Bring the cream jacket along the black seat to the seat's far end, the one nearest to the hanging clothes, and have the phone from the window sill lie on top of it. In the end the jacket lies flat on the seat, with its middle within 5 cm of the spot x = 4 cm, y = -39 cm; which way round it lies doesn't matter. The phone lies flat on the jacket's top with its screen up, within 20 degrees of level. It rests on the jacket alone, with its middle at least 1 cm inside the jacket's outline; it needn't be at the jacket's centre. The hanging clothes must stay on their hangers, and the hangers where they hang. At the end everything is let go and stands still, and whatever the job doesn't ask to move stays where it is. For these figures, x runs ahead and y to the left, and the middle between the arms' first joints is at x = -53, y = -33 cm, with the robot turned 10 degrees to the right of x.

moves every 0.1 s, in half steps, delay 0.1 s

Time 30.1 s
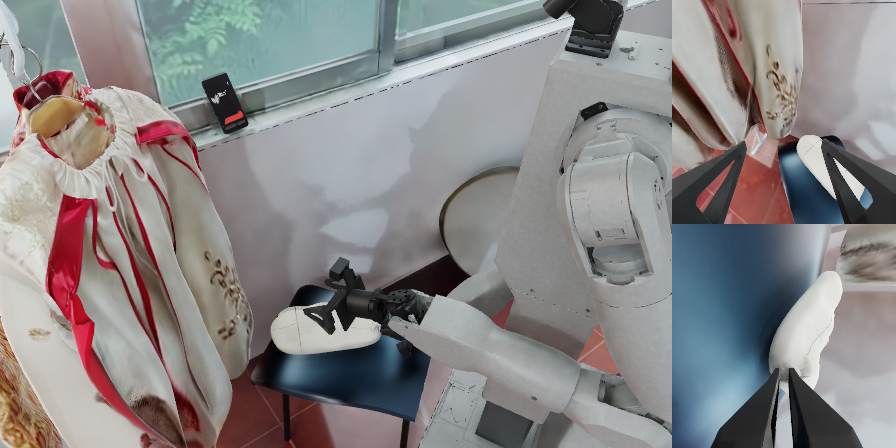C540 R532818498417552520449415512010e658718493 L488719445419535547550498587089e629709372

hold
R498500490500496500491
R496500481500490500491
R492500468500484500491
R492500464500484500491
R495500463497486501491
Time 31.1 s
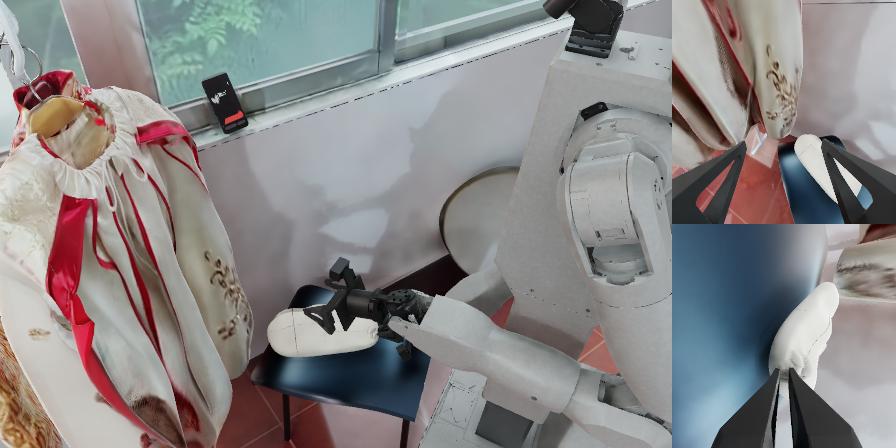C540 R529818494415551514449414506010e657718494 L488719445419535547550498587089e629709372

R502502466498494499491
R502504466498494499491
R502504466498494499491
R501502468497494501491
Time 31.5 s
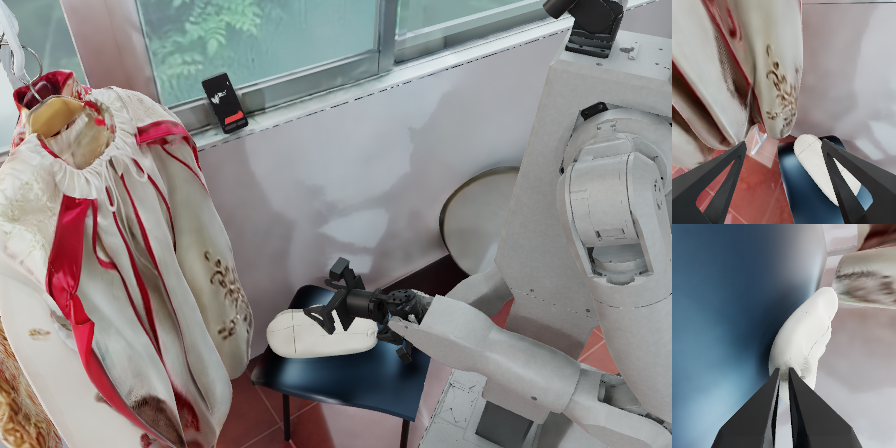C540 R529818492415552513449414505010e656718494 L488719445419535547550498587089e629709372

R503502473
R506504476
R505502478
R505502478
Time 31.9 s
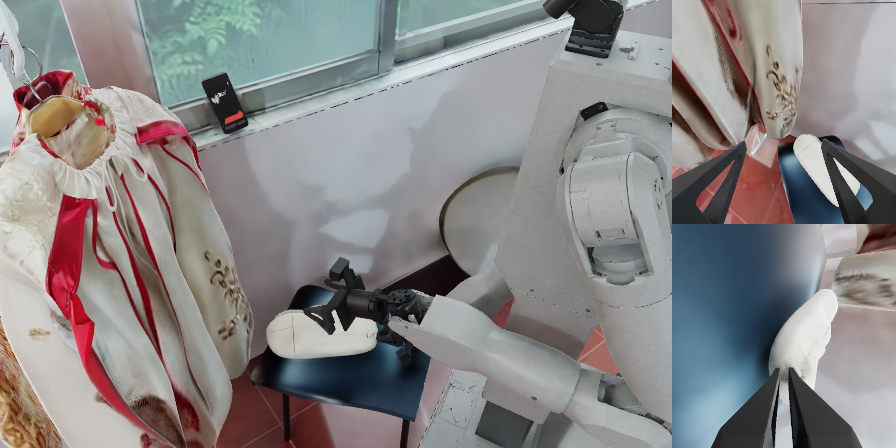C540 R529818491415551512449414505010e656718493 L488719445419535547550498587089e629709372

R504502480
R506504485
R506504492
R505502498
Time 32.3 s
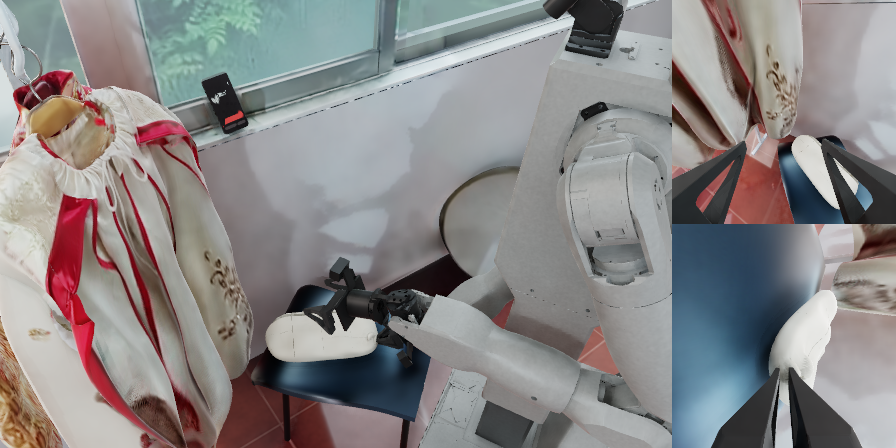C540 R528818489415551510449414505010e656718493 L488719445419535547550498587089e629709372

R504502500
R504502500
hold
hold
R501500503500500500534
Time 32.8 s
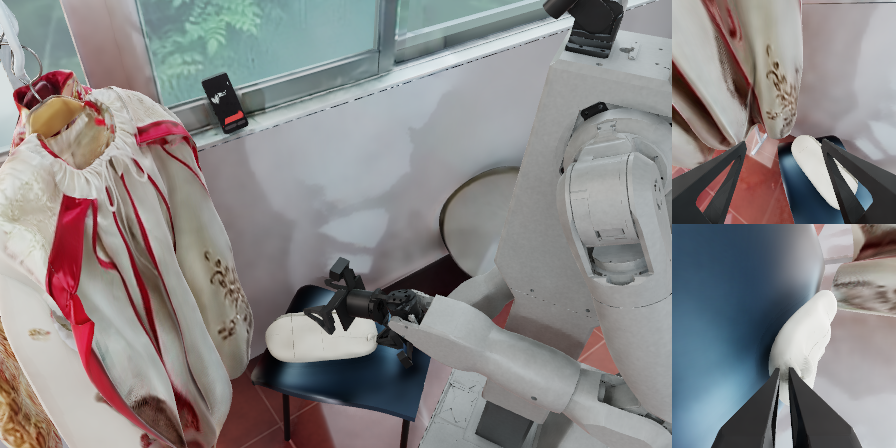C540 R528818488415551510449414505010e656718493 L488719445419535547550498587089e629709372

R501500503501500498534
R501500507501502498526
R501502512500504500506
R503504508
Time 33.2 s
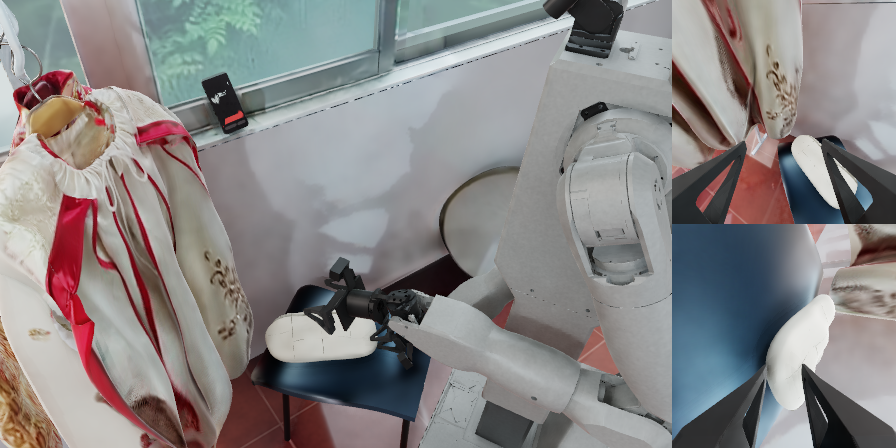C540 R528817487414551508449414504042e656718493 L488719445419535547550498587089e629709372

R502502505
hold
R521494507501494498508
R541484512500488500508
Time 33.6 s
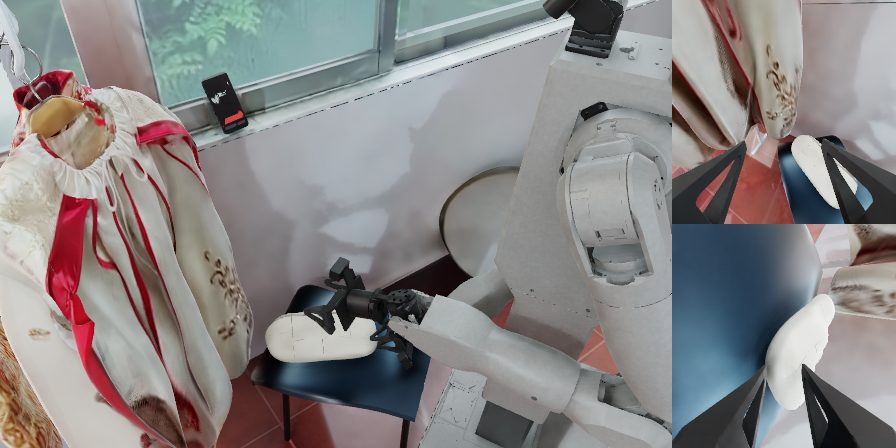C540 R528816487414551508449414504045e658717495 L488719445419535547550498587089e629709372

R565472522500484500515
R584470528502482496512
R583454530502480496507
R568436530503482499500
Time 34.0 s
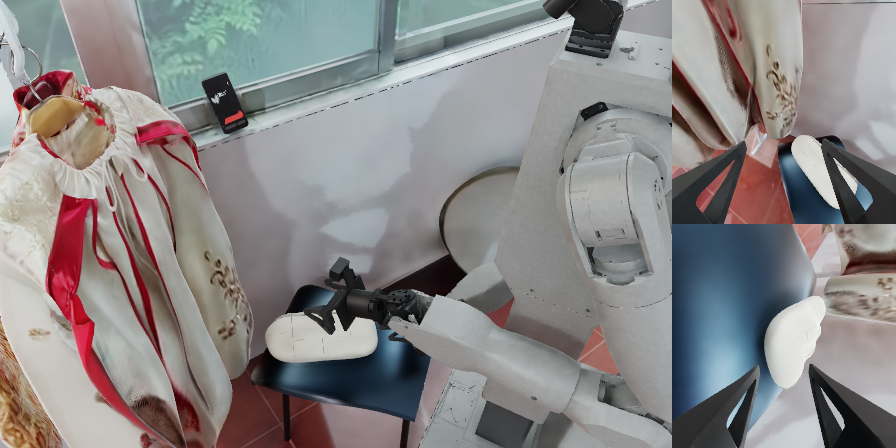C540 R539808492414551498449414499060e671714505 L488719445419535547550498587089e629709372

R554424531502484501500
R553422528501486498500
R554422526501486498500
R555422529500486500500
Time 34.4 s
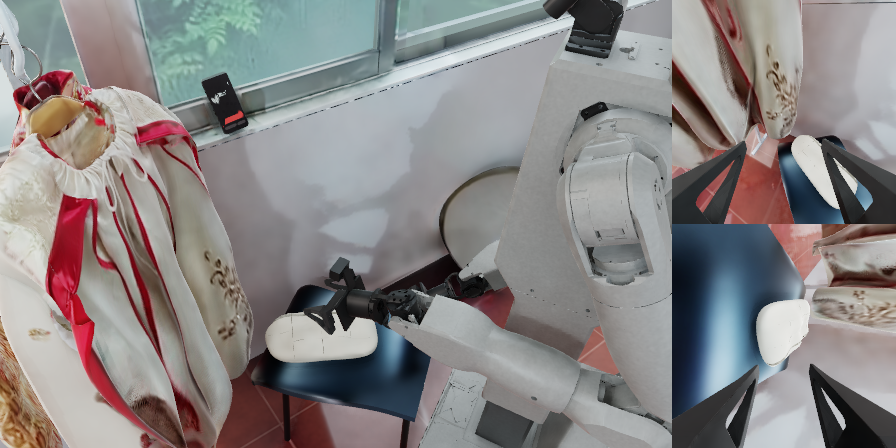C540 R547791496414551489450414492060e684707518 L488719445419535547550498587089e629709372

R539458520501492498500
R522492505
R508506492
R506504487
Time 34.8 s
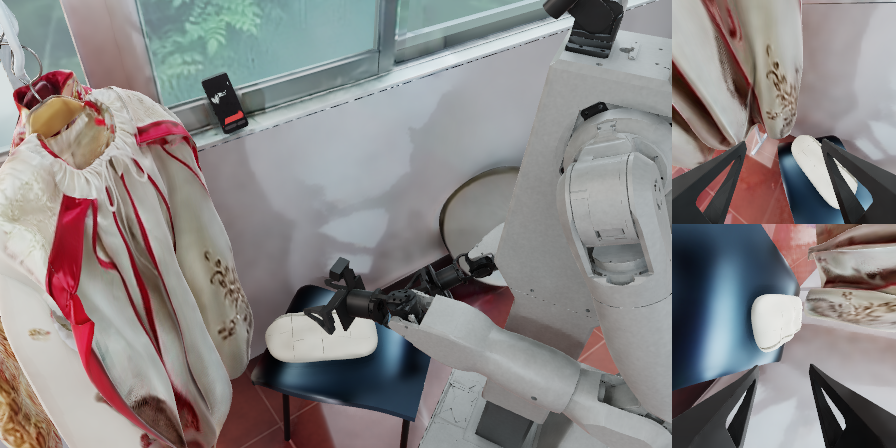C540 R552785500415551487450414490060e690702525 L488719445419535547550498587089e629709372

R505504493
R506504496
R505504498
R503502499
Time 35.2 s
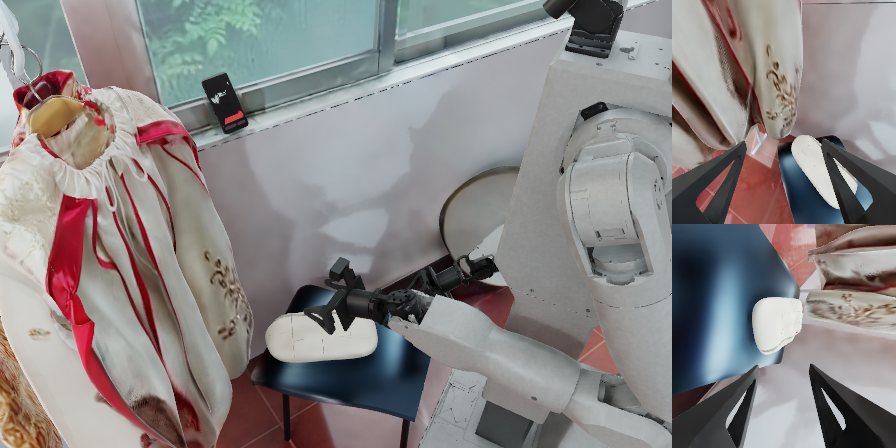C540 R552785500415551486450414490060e690702524 L488719445419535547550498587089e629709372

hold
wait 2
L491484525502504501500
L481470548503508503500
L478468545502506505500
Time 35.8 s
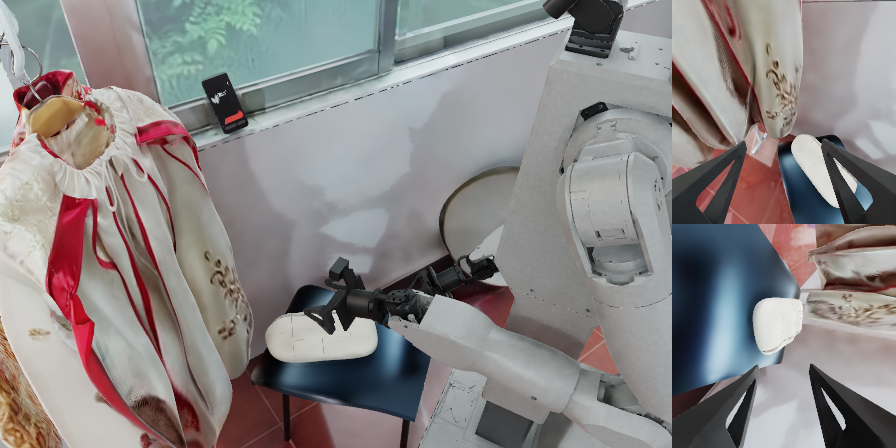C540 R552786500415551486450414490060e690702524 L487718448420536548551498586089e627710373

L474464548504506506500
L475466552503508503500
L475462561503510503500
L481472542502506505500
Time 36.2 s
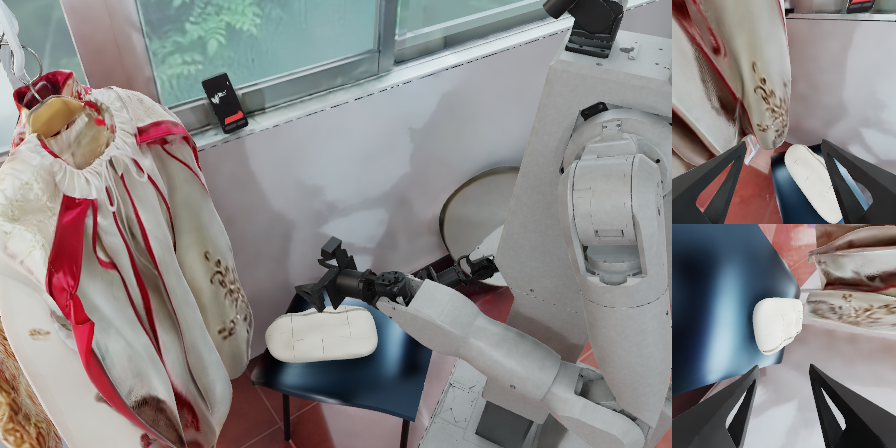C540 R552786500415551486450414490060e690702524 L483711459422533553556497583089e619713378

L476468540502506505500
L475470550503508503500
L476466564503510503500
L479466543504506506500
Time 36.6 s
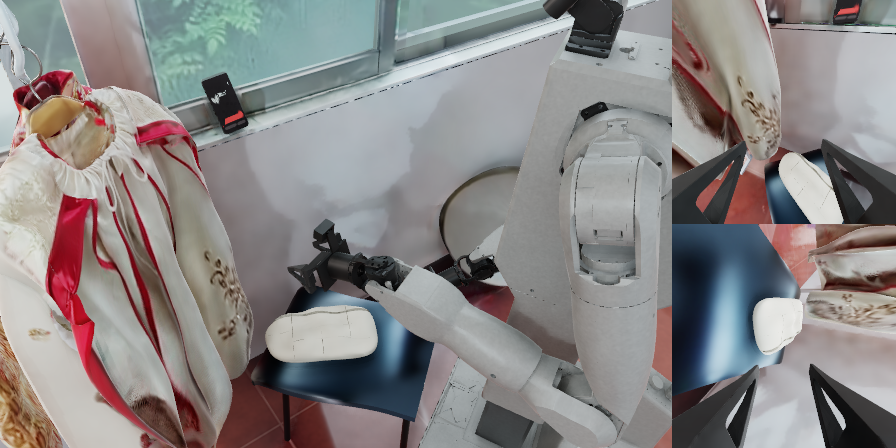C540 R552786500415551486450414490060e690702524 L478706468424530558560497580089e611716382

L479468539502506505500
L478470549502508505500
L475466561503508503500
L481468544503506503500
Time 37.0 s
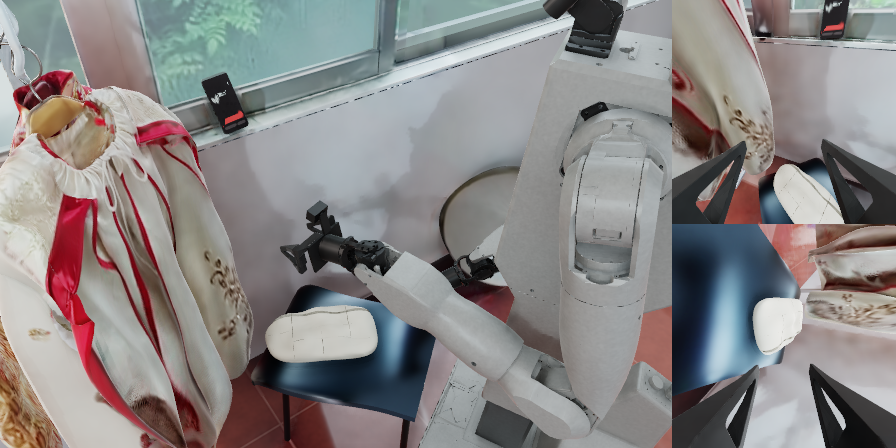C540 R552786500415551486450414490060e690702524 L474701478426526562563497577089e603718387

L478466540502506505500
L477464551504508506500
L476464564505510504500
L479470543503506503500
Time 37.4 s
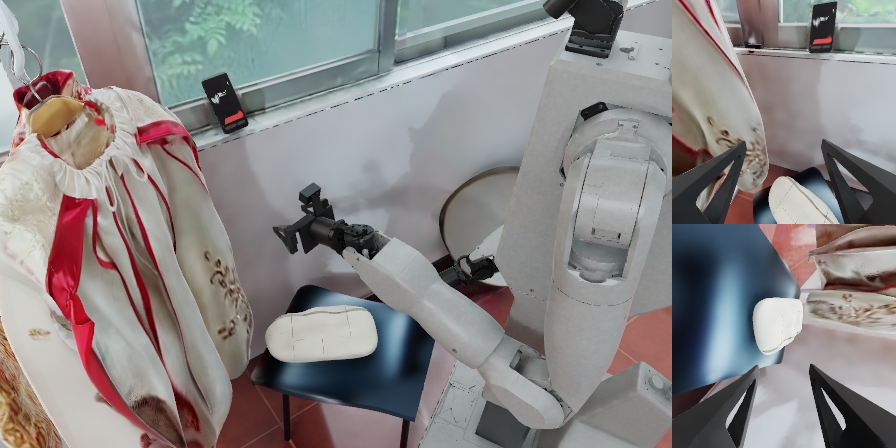C540 R552786500415551486450414490060e690702524 L470695487428523566567498574089e594718392

L478466540503506503500
L476464553505510504500
L475466566504512506500
L481472544503508503500
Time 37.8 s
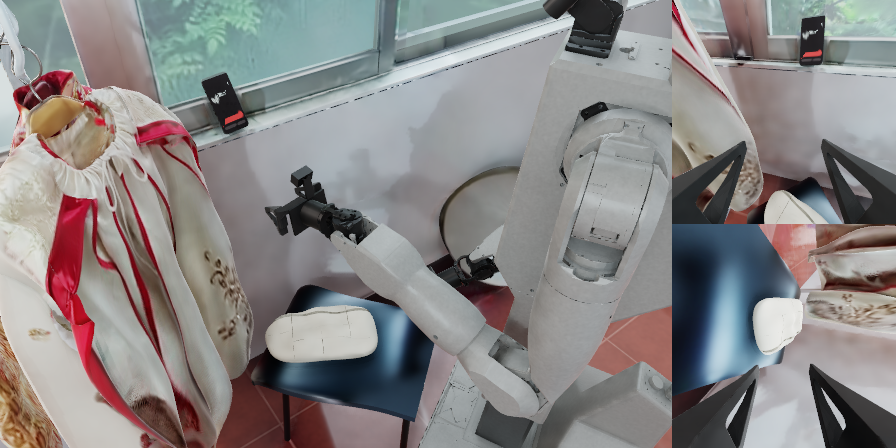C540 R552786500415551486450414490060e690702524 L466689497432520570572498570089e585718398

L478466540505508504500
L477462551506510507500
L471466561506512507500
L481472544505508504500
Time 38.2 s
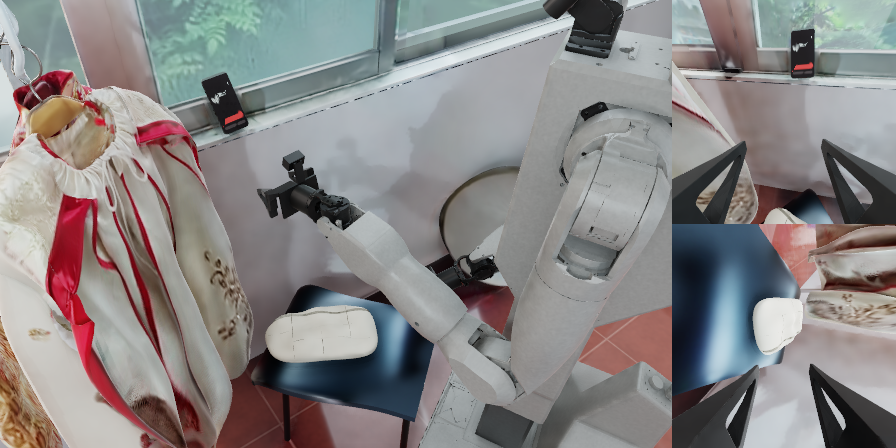C540 R552786500415551486450414490060e690702524 L462683506436516575576499565089e576717403

L478466540503506503500
L475464550503506503500e448486529
L472466564503508503500
L479468543503506503500
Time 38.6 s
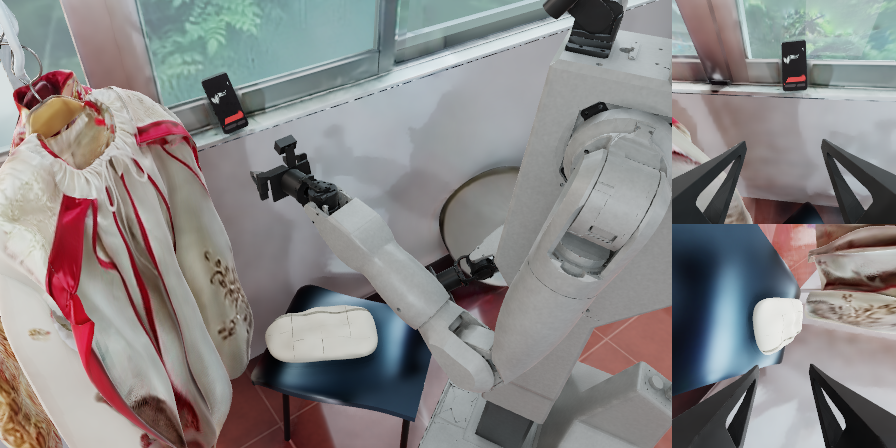C540 R552786500415551486450414490060e690702524 L457678516440513579579499561089e568715409

L474466539
L470464548
L467466560
L477468542
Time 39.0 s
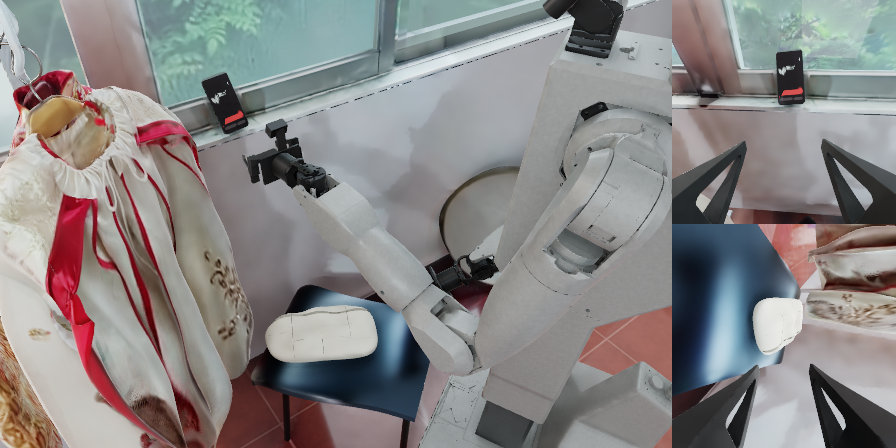C540 R552786500415551486450414490060e690702524 L451673524440513579580499561089e560711416

L479464543
L471468551e454474534
L466474557e449470536
L477476542
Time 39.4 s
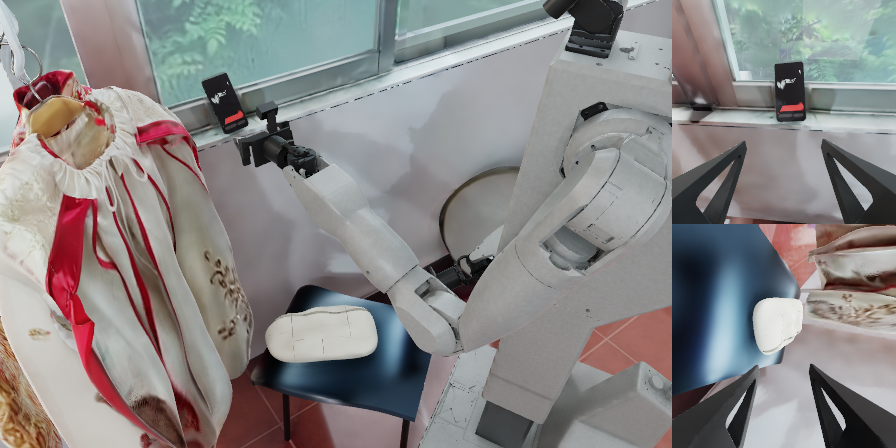C540 R552786500415551486450414490060e690702524 L447669535441513580580499560089e553707423

L476472529
L477478527
L481484529
L485486524e473482508
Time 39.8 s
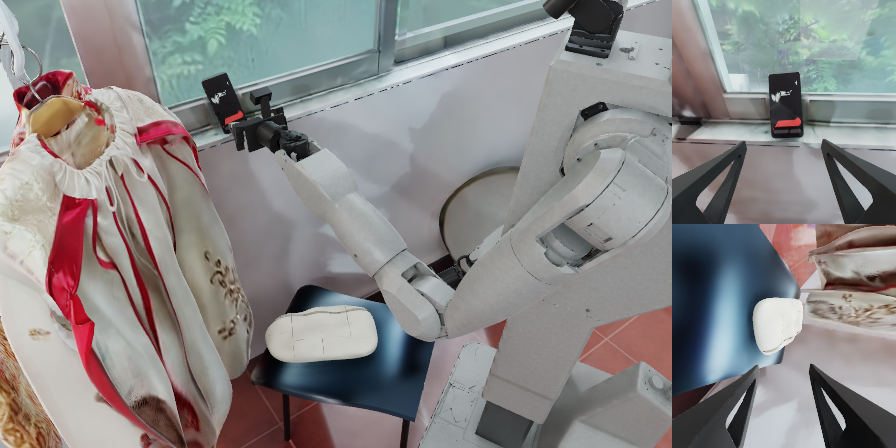C540 R552786500415551486450414490060e690702524 L443663540441512580580500560089e547703428

L487486518e473484501
L489488515
L487490510
L489494510
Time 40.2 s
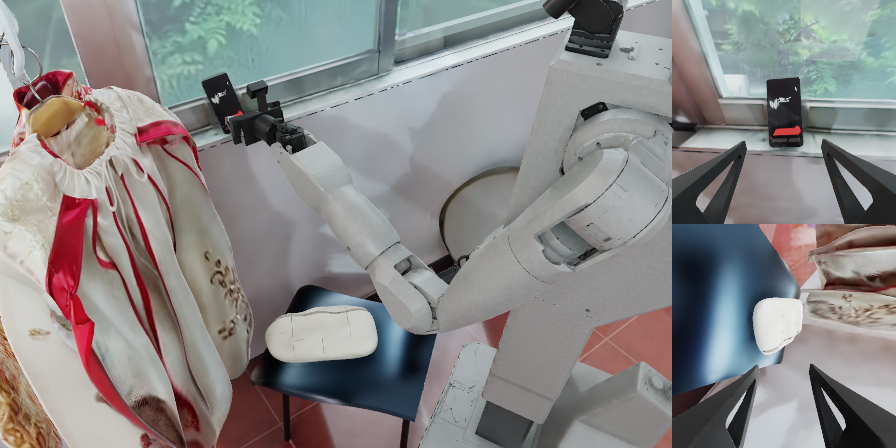C540 R552786500415551486450414490060e690702524 L441662543441512580580499560089e544700430

L491492511
L492490512e480488500
L495492511e481490494
L499494506
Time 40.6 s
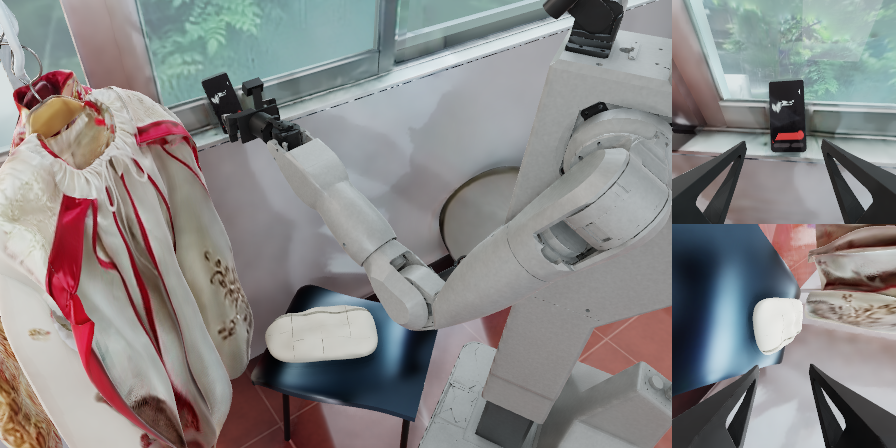C540 R552786500415551486450414490060e690702524 L440660546441511580580499560089e542699431

L495498496
L495500496
L496500498
hold
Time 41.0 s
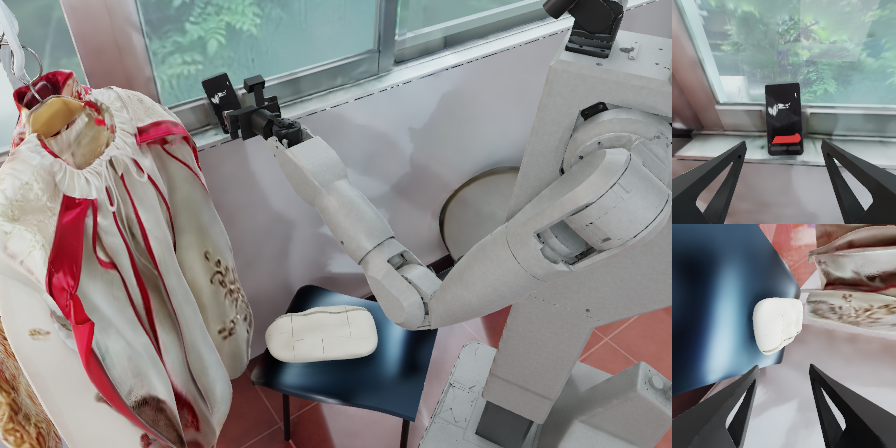C540 R552786500415551486450414490060e690702524 L440660546441511580580499560089e540698431

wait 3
L486510518502500496500
L473520536504500495500
L464524552505500493500
L466514562506502492500
L477504542504502495500e473470525
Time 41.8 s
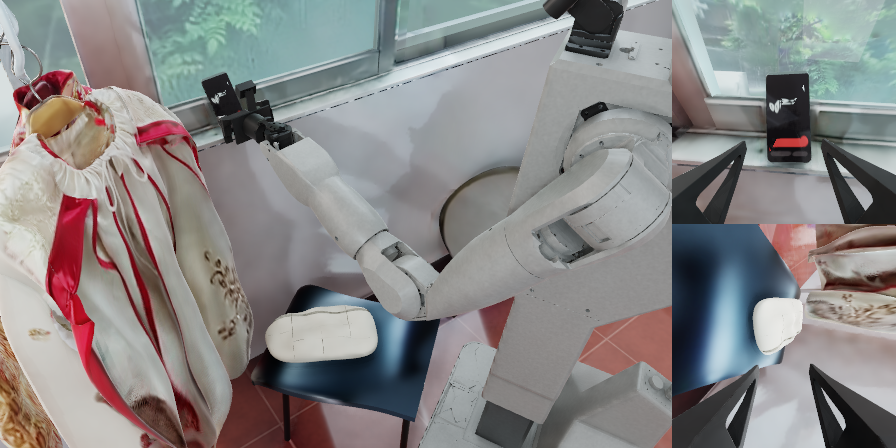C540 R552786500415551486450414490060e690702524 L433667553441513579580495560089e537694435

L479496537e471470516
L469498535
L469506536
L477498536
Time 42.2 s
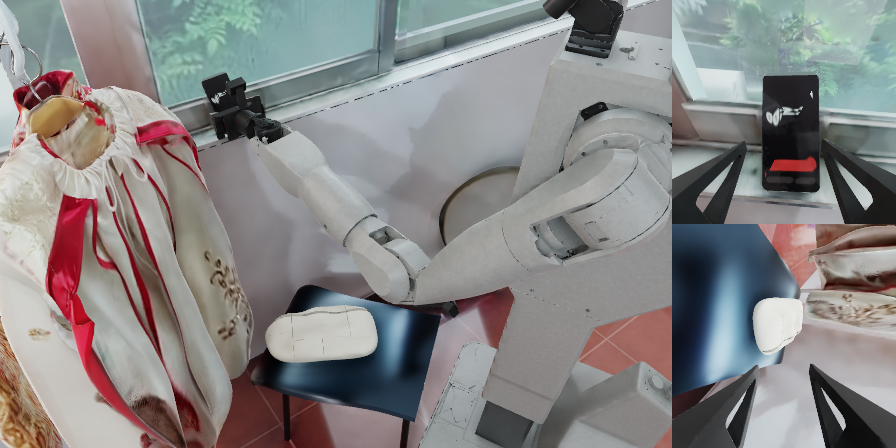C540 R552786500415551486450414490060e690702524 L426668559441512580580493560089e533689440

L494494528
L500500500500500500500
L500500500500500500500
L504486502
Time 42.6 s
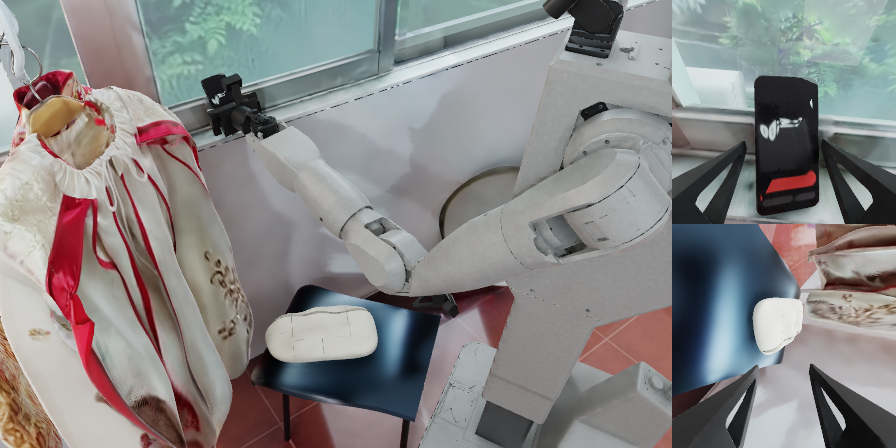C540 R552786500415551486450414490060e690702524 L427664561441509580580493559089e532686442

L500502504
hold
hold
hold
